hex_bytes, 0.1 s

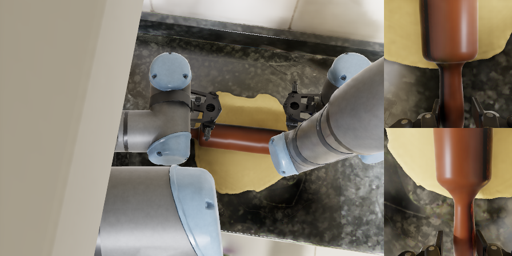R 280 1297 373, -3 98 -19, 14 19 97, 41. L -41 1301 412, -1 100 -6, -13 -6 -99, 41. Camera 1336, 0 95 31, 100 0 0

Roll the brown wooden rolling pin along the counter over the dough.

7FF7BA8158008008008B180284880C7D97F57FF8A2
